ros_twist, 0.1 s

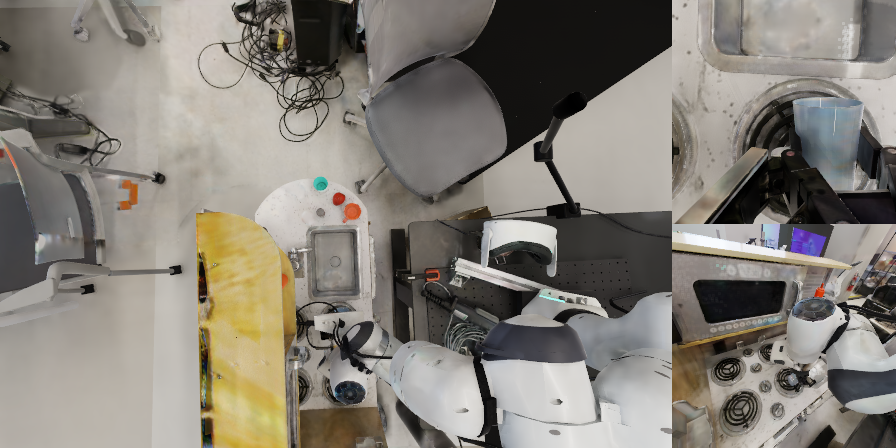R 548 30 43, 3 -25 -97, -99 -11 0, 45. Camera 565 -215 1078, 0 -6 -100, -100 0 0

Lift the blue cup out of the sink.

twist: {linear: {x: 0.000, y: 0.000, z: 0.000}, angular: {x: 0.00, y: 0.00, z: 0.00}}
gripper: {position: 0.005}
